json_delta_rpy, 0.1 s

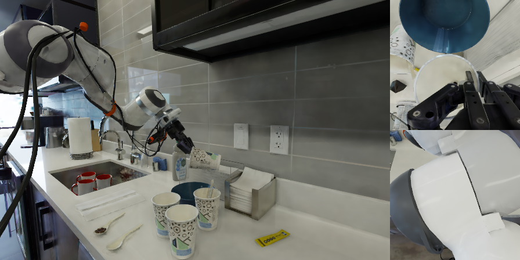R 726 106 188, 27 -54 -80, 88 48 -2, 8. Camera 127 -442 390, 73 67 -11, 67 -74 -2

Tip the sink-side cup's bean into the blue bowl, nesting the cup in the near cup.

{}
